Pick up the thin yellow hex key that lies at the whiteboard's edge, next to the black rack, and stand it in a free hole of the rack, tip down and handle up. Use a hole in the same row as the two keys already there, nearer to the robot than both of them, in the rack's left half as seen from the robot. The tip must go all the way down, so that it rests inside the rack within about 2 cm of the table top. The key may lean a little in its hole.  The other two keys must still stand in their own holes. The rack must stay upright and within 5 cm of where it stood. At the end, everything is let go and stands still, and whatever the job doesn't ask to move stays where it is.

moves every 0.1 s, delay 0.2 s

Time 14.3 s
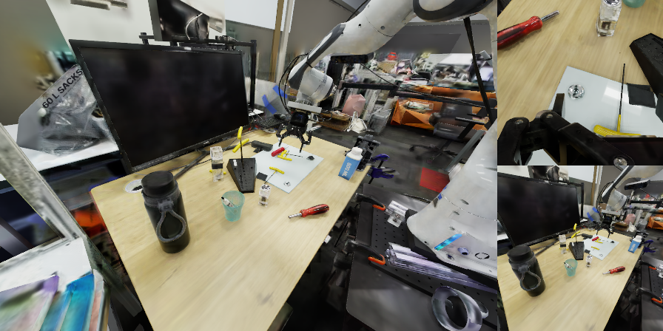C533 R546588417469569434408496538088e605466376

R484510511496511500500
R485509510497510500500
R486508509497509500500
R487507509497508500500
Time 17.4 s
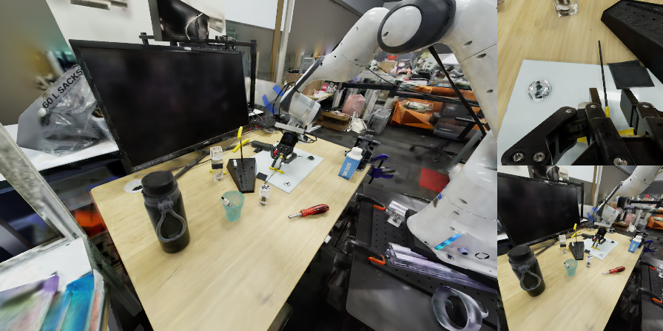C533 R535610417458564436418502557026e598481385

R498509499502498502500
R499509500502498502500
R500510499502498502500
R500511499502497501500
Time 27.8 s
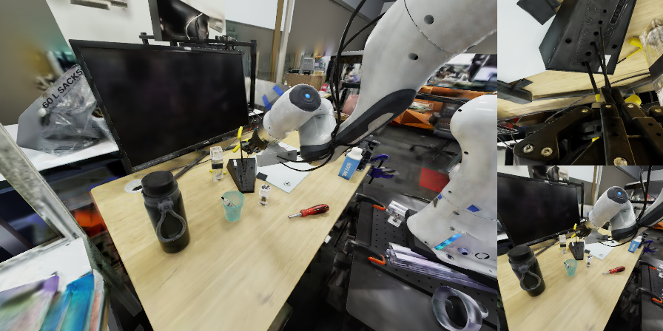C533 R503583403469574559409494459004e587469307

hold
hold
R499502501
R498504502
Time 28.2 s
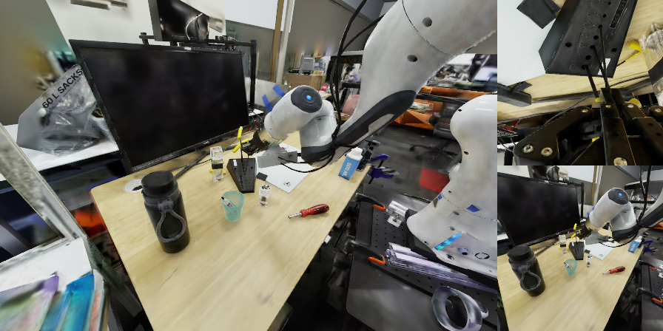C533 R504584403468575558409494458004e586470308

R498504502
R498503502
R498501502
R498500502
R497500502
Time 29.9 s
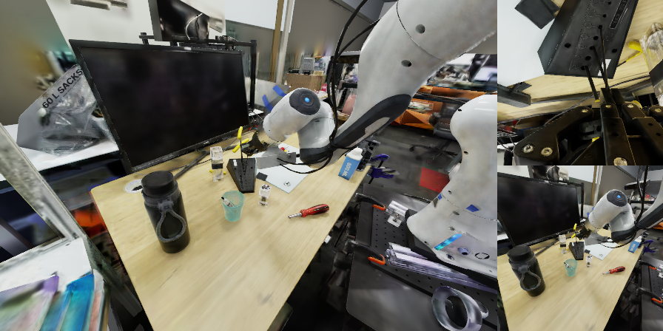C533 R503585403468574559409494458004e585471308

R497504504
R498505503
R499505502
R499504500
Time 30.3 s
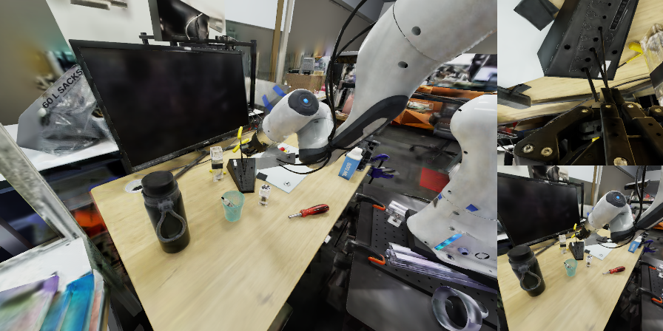C533 R503586404468575558409494459004e585471308

R499502500
hold
hold
hold
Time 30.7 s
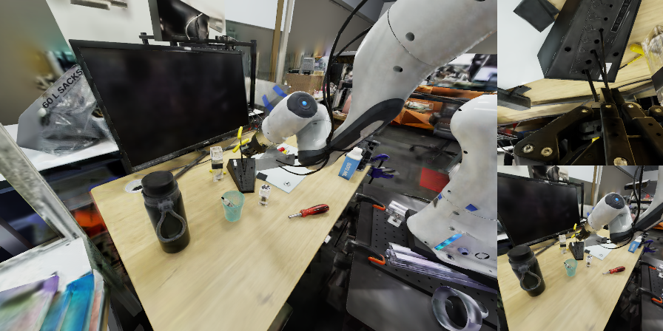C533 R503587404468575558409494459004e584472308

hold
R499502500500500499497
R499505500500500498497
R498507501499500496497
R497508502499500495497
R496507502498500493497
R495505503498500492497
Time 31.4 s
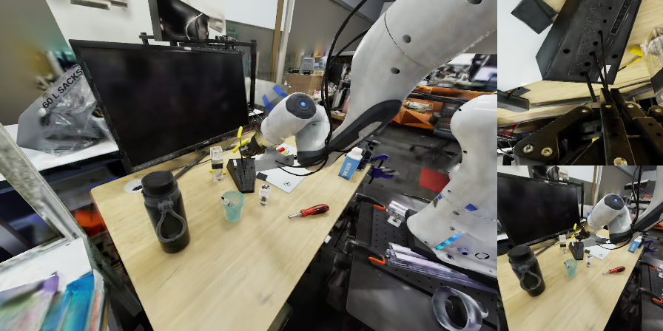C533 R502589404469575558409494459004e583473309

R495503502498499491497
R495500501497499491497
R497499500497498491497
R499500497496498491497
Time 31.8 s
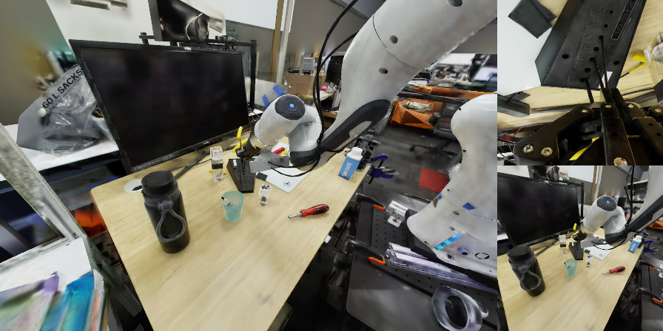C533 R500591406473577558408498460004e581473313

R502500495496498492497
R504500494497498494497
R505500494498498495497
R505500493498498496497
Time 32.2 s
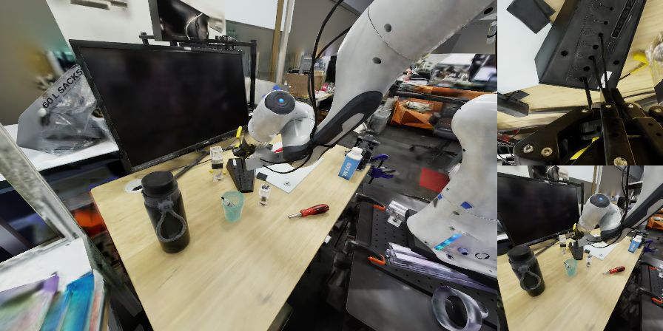C533 R498591407477579556408501460004e581472317

R505500493498498496497
R506500493498499496497
R506500494498499497497
R506500495
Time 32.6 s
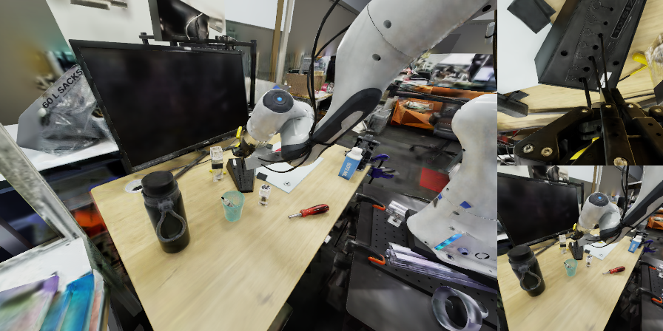C533 R498591407478580556409503459004e582471318

R505500498
R504500500
R503500500
R503500501
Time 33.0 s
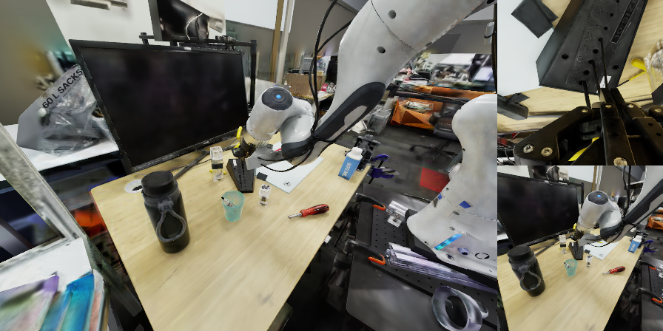C533 R498591405479581554409504459004e583470319

R502500501
R502500501
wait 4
R501500501501500500527
R501500501501500500527
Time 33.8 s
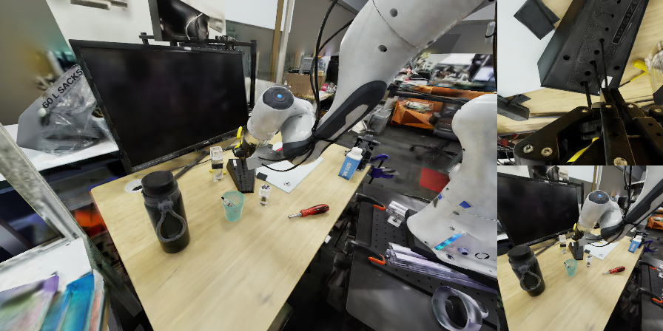C533 R499591405479582554409504459004e583469319

R502499498501500500537
R499496495501500501524
R501488483501499501532
R504483474501499502521
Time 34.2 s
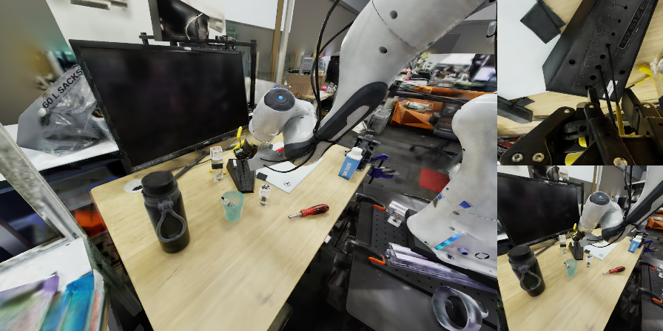C533 R501593405481582554409505459034e583469319

R504482472501500502519
R510472462500501502507
R514463456499502502500
R512467465499503502500
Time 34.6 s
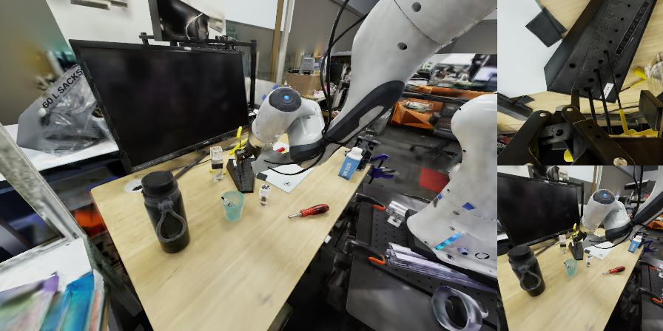C533 R503590399480581555410507457061e587467314

R508476476498503502500
R502487488498503502500
R498492499499503503500
R495492502500503503500
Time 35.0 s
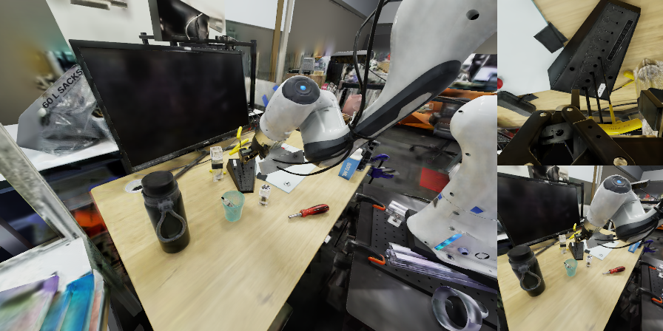C533 R507583389480581555410507457061e595461308

R492491502500503503500
R492492500500502502500
R492493499
R493494499
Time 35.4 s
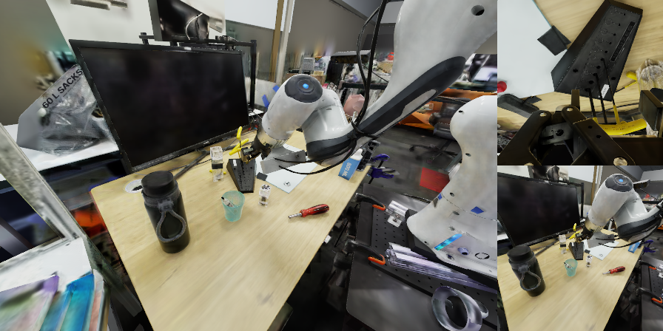C533 R508583390480582554409506458061e596460308

R496497500
R498499500
hold
hold
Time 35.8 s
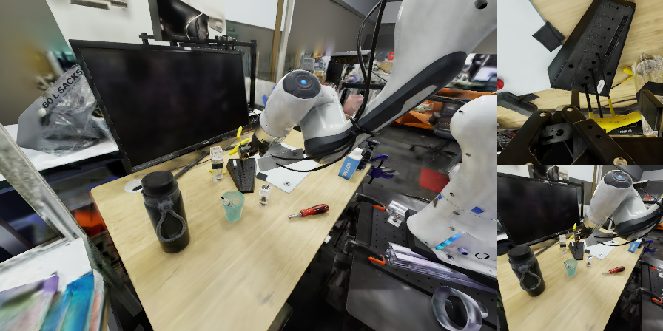C533 R506581389479581554409504459061e596460309

hold
hold
hold
hold
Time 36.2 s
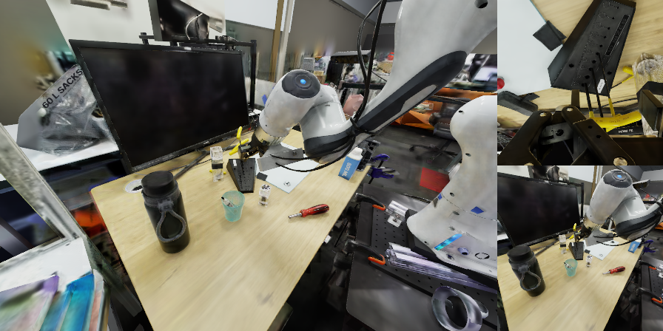C533 R506581390480581555409505459061e596460309

hold
hold
hold
hold
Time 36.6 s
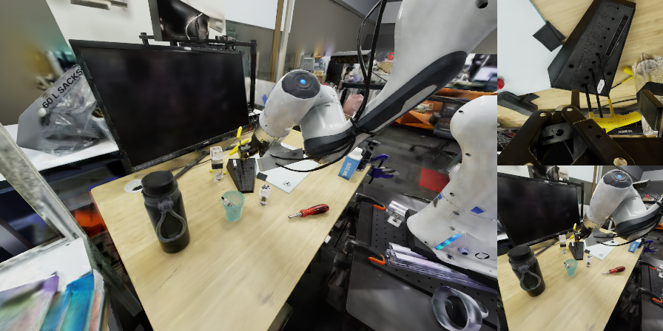C533 R506581389480581555409505459061e596460309

hold
hold
hold
hold
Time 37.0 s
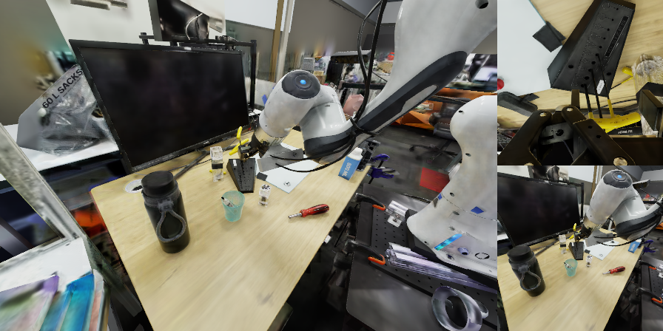C533 R506581389480581555409505459061e596460309

done
